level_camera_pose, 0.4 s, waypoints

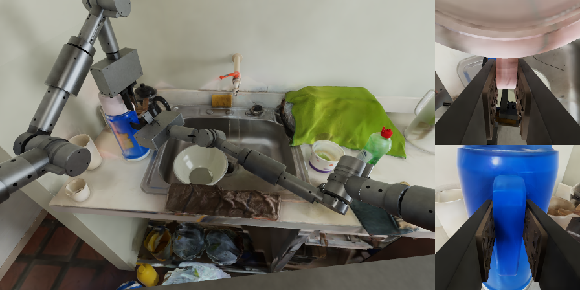R -295 472 579, -85 21 48, 49 -2 87, 18. L -296 400 592, 0 100 0, 35 0 94, 11. Base. Head -6 45. Camera 657, -1 71 71, 100 1 0
R426618395415521548549498587018 L426600398500600500535500594011 B500500500 E500500

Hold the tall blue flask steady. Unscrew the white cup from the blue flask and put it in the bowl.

R427618395415520549549499587000 L427599399500600500527500596000
